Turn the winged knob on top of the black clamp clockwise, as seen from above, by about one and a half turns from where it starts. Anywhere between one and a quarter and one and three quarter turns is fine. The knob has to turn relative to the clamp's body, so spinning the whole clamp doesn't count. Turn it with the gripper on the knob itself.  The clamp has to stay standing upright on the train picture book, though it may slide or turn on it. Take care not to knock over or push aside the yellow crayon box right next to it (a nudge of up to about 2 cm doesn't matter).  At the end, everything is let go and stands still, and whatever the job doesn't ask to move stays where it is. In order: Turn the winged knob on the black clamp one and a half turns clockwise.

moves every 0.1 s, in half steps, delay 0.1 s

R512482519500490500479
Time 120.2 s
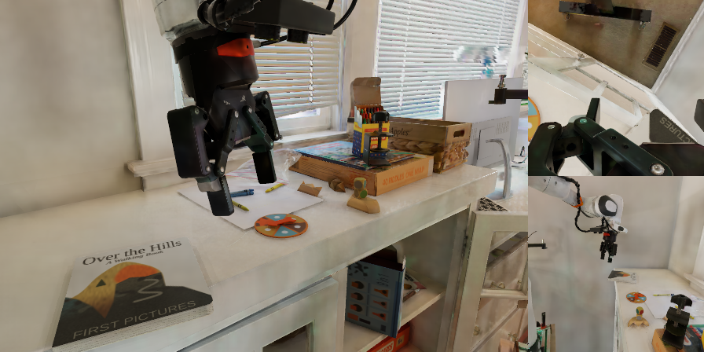C517 R494532332519598495452504412087e599456309

R525466536501482503479
R553438575500464504483
R582414609501452505494
R604404631502444508500
R615402640502440508500
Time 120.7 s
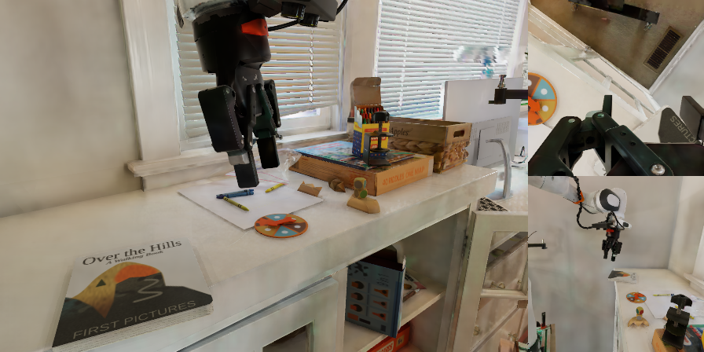C517 R499525342517599496468502405066e602456309

R620414638502436508500
R620424638500436507500
R620438638499434506500
R619446640499434506500
R617452641498434503500
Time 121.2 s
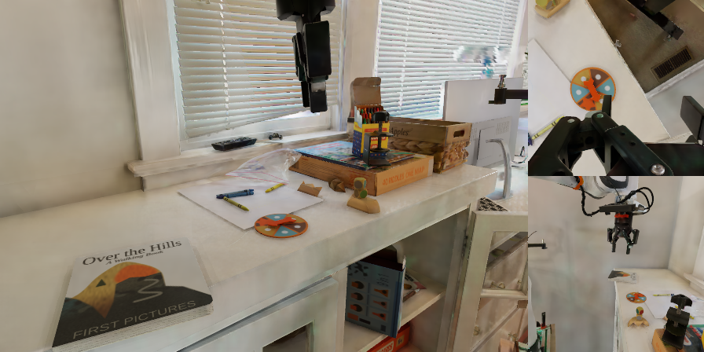C517 R519510370510599501505501400067e613457308

R616456642498434503500
R614462641498434503500
R613468643496436502500
R615476644496436502500
R610482648495436501500
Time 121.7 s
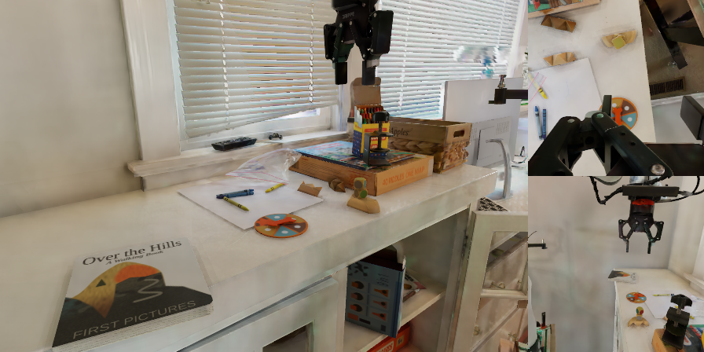C517 R540503397504600502543500410067e618457311

R608494652495434501500
R603504656494434499500
R589516641497440498500
R572524626497446498500
R544526595497458498500
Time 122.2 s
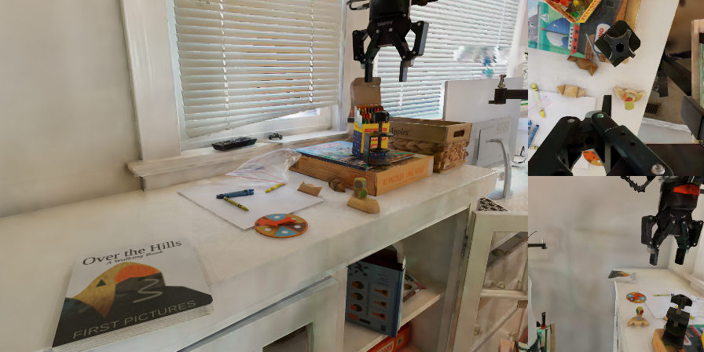C517 R562504423502600499574498433067e615457319

R524526574497466501500
R503514546499478502500
R494504526498486503500
R487496513500490504500
R487492506500494504500
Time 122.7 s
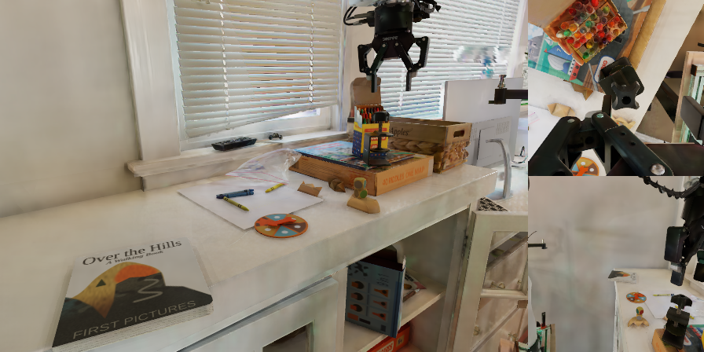C517 R569509434504600498583495445067e608457325

R488492505500496504500
R489494503500496504500
R492496502
R495498501
hold
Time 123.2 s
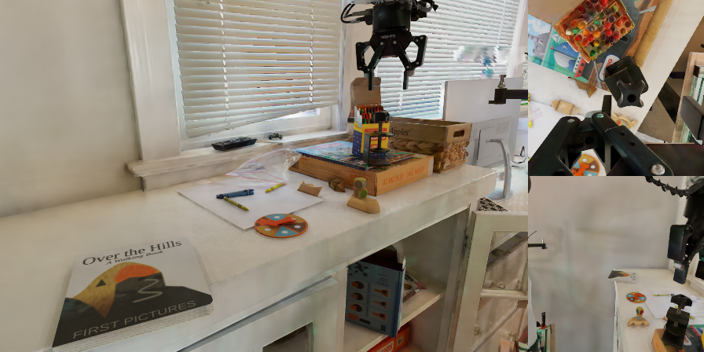C517 R567508435503600498585497447067e608457325

hold
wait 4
R496508495
R490518489
R483534485500498500500
R478550482
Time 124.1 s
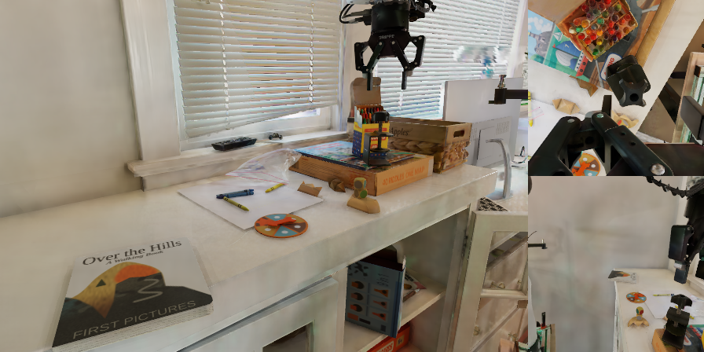C517 R566508435503600498585497448067e607457326

R483562485
R488566488
R494560490
R497552489
R502542489
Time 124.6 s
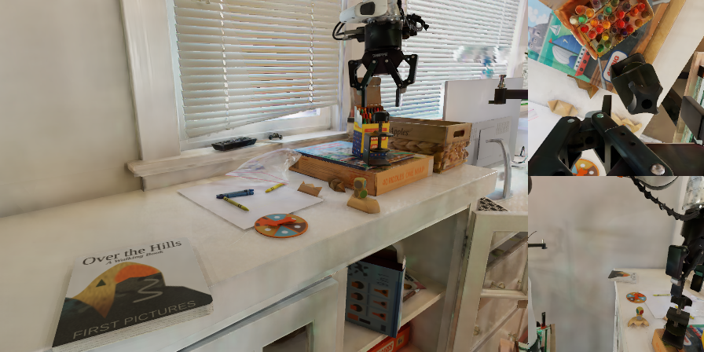C517 R564518434503600497586496449067e607457326

R503532490
R506522490503504502460
R506514490503504502460
R508508491503504502460
R507506492505504503466
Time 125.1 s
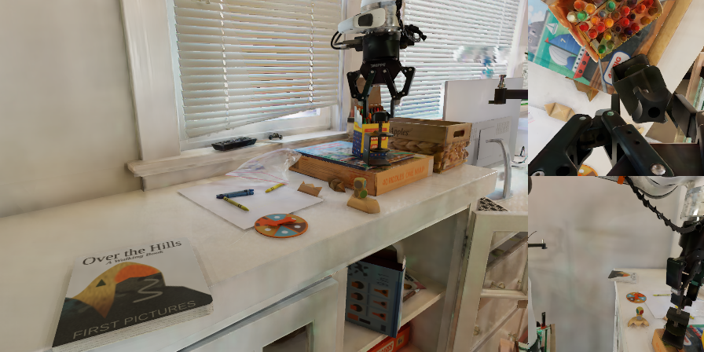C517 R563522434503600496586495450048e608457326

R505506491505504503476
R505504491503504502485
R505504491503504499485
R502504492501502498485
R501504494
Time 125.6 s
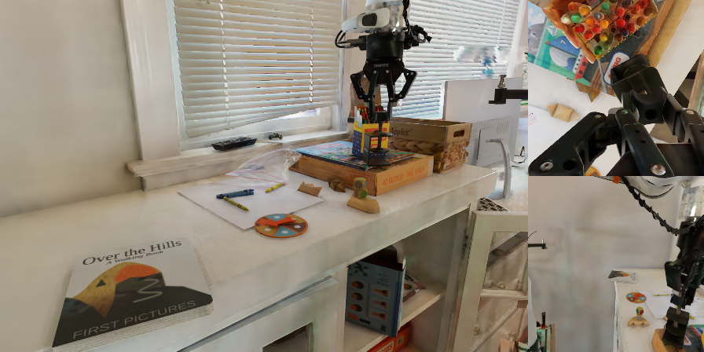C517 R564522433501600498585498448034e610457324

R500504496
R501504498
R500504500
R497504505
R493502508
R487502513
R481502521
R479504525
R475504527
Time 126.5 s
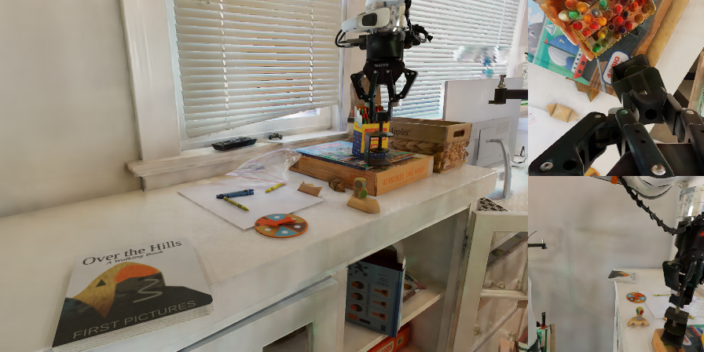C517 R564522433502600499585498448034e611457324

R476508525498504499490
R477510524496506500490
R479512520496526500490
R481514517496546500490
R484514516497582498490
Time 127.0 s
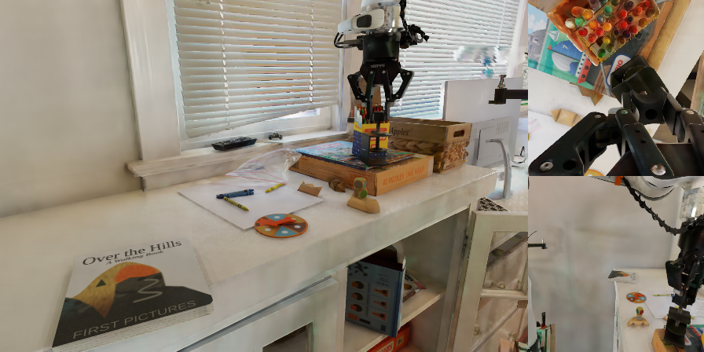C517 R563522434503600499582497442034e608457325

R485514514497608498490
R483514513497626498490
R482514515499634497490
R482514515499638497490
R482514515499640497490
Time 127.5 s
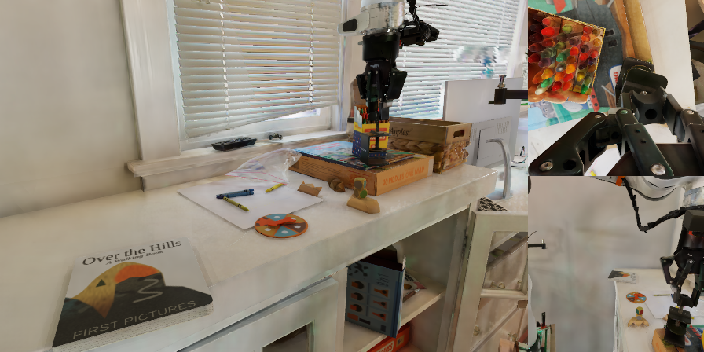C517 R563522434504600498525497403034e607456325

R479514516499640497490
R479516516501640498490
R479516516501640498490
R478516517501640498490
R480516518501640498490
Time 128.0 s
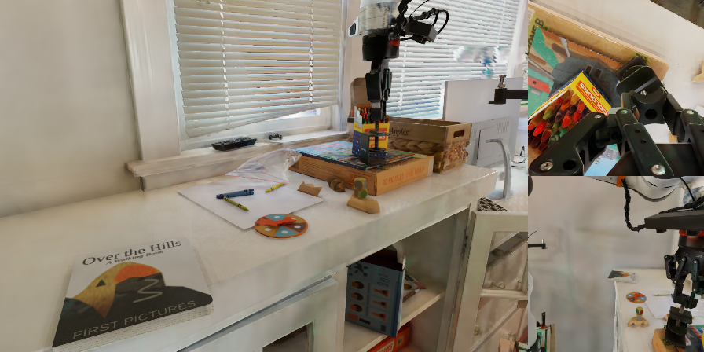C517 R563522434504600497440500420034e606456324

R480516518501640498490
R481516517501640498490
R481516517501640498490
R481516517501640498490
R482514515498640499490
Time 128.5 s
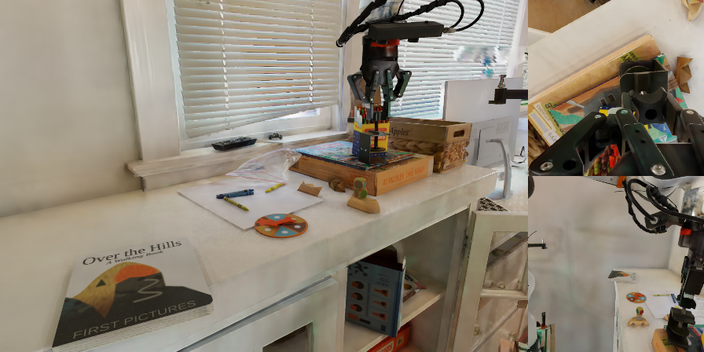C517 R563522434504600498400504497034e605456324

R482514515498640499490
R485514514498640499490
R485514514498640499490
R485514514497640498490
R486514512497640498490
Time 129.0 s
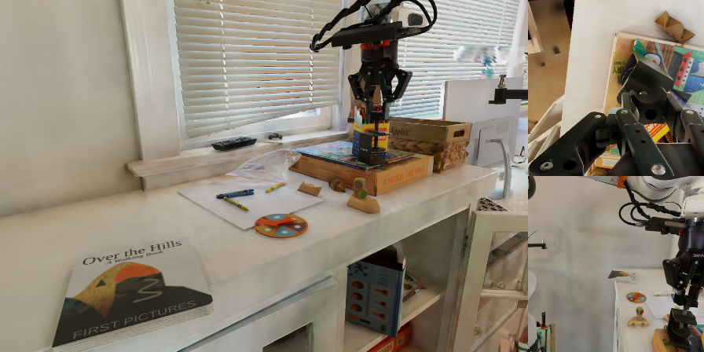C517 R563522434503600499436502577034e604456323

R487514513497640498490
R488512512497640498490
R491512511497640498490
R491510511496620500490
R493508512497600501490
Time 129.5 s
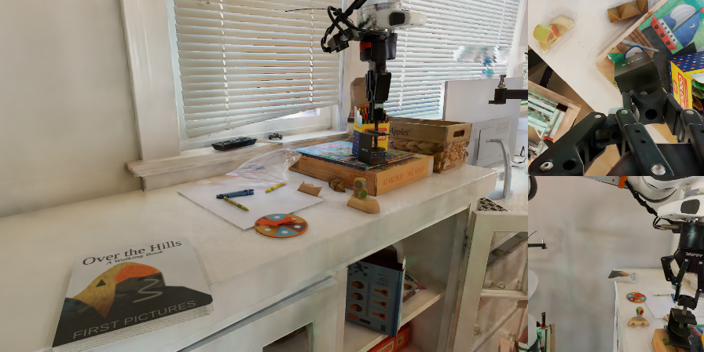C517 R562522435503600500519499598034e603456323

R494506510496564502490
R492504509496536502490
R492502509495516504533
R492500509495508504533
R492498509495504504533
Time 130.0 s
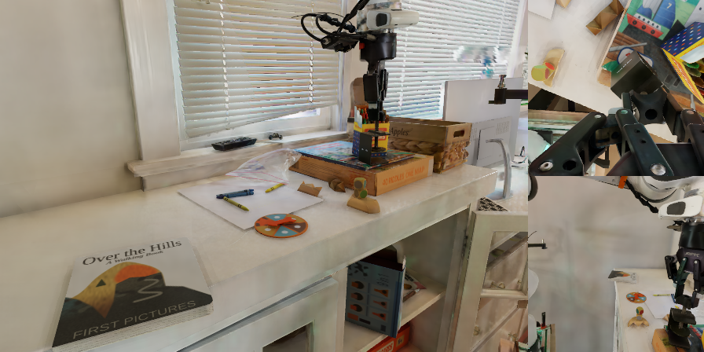C517 R562522435504600501551498586038e602456323

R492496509495502504523
R492490509495480504513
R492486509494456506500
R492482509492414505500
R494480510492380505500
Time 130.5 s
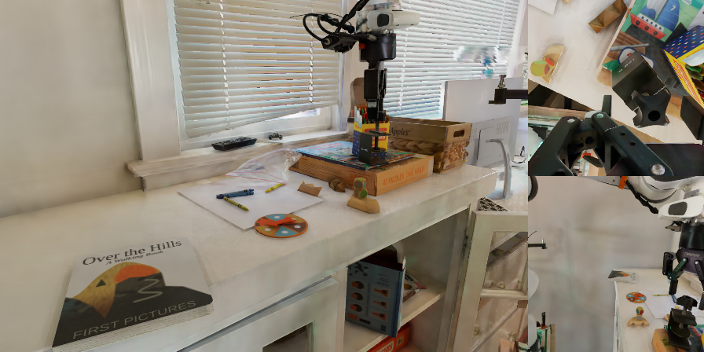C517 R562523435504600500541498591067e602456323

R494480510492360505500
R495482509491350504500
R497484510491346504500
R498486508492344502500
R499486509492342502500
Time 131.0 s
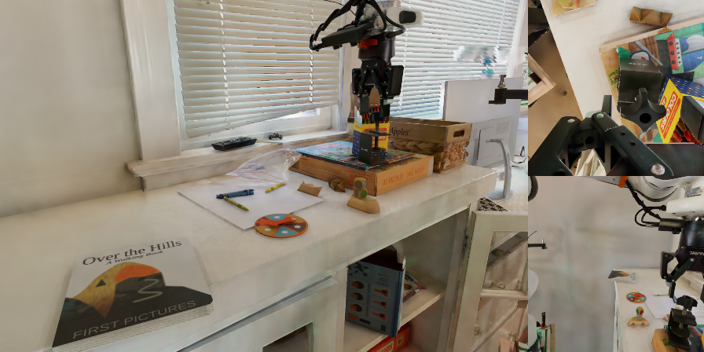C517 R561522435502600500458501591067e602456324

R501488510494342503500
R503486511495342501500
R502486513496342502500
R502486513496342502500
R503486515498342503500
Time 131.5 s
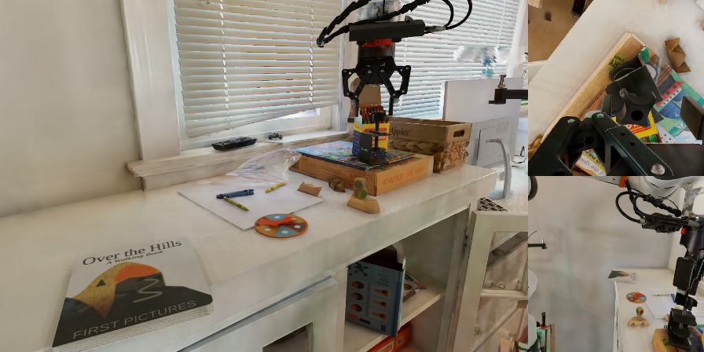C517 R561522435502600498401502516067e603456324

R503484515498340503500
R503484515498340503500
R503484515498340503500
R501484514500340504500
R501484514500340504500
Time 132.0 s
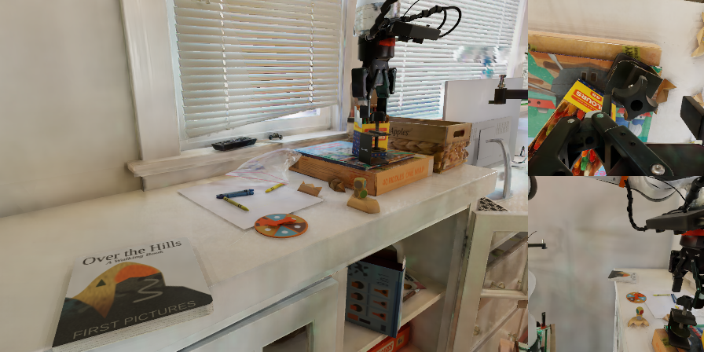C517 R561522435502600497432499427067e603456324

R501482514500340504500
R501484514499342506500
R501484514499342506500
R501484514497342505500
R499482513497342505500
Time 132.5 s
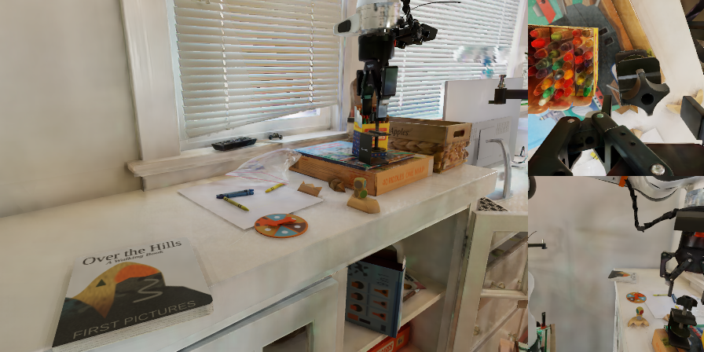C517 R561522435503600497523497403067e604456325

R498482511498364503500
R498480511498386503500
R501480510498426503500
R501478510499456502500
R504478509499476502500
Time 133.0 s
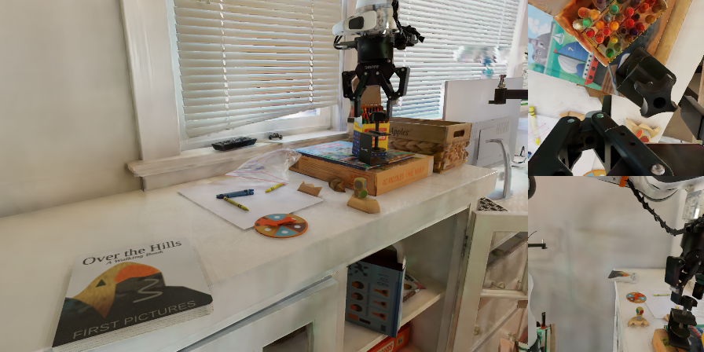C517 R560523435503600498581497441067e605456325

R502478508499486502500
R502478508499490502500
R502478508499492502500
R500480507500494500500
R499488506
